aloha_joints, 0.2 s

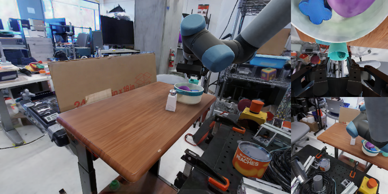R joints -201 -56 110 -172 -126 227, 604 -245 89, 14 -69 -71, 98 21 -1, 36. Camera 337 432 251, 59 -71 -38, -75 -66 6
[-3.509, -0.985, 1.916, -2.998, -2.204, 3.965, 0.42]

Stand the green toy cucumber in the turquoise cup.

[-3.489, -1.049, 1.920, -2.926, -2.213, 3.987, 0.89]
